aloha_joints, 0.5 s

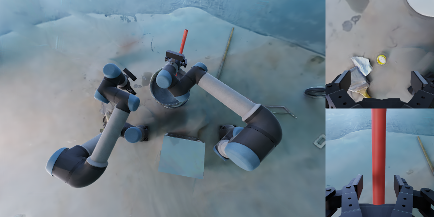R joints -136 -76 89 -134 -138 53, 502 38 403, 76 -30 -58, -37 -93 0, 45. L joints -204 -116 117 -88 -89 19, 326 391 300, -5 4 -100, -68 -73 0, 85. Camera 73 77 1118, 14 9 -99, 0 -100 -9
[-3.560, -2.019, 2.039, -1.537, -1.553, 0.328, 1.00, -2.368, -1.320, 1.561, -2.330, -2.414, 0.918, 0.53]

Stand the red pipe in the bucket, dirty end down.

[-3.560, -2.019, 2.039, -1.537, -1.553, 0.328, 1.00, -2.261, -1.374, 1.481, -2.080, -2.462, 1.065, 1.00]
